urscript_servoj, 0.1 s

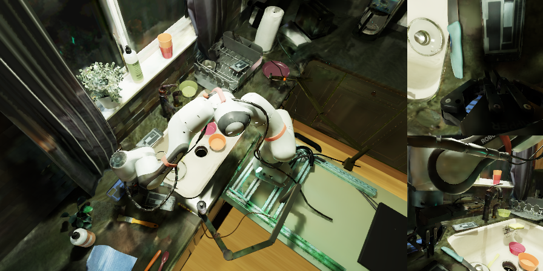R joints 35 40 20 -90 -16 127 40, 551 -425 31, 0 2 -100, 94 35 0, 13. Camera 652 64 1182, -41 -32 -85, -62 79 0
servoj([0.6172, 0.6979, 0.3547, -1.5786, -0.2797, 2.2220, 0.7003])
rq_move(219)

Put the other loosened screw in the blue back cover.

servoj([0.6249, 0.6624, 0.3676, -1.6357, -0.3003, 2.2526, 0.6722])
rq_move(218)
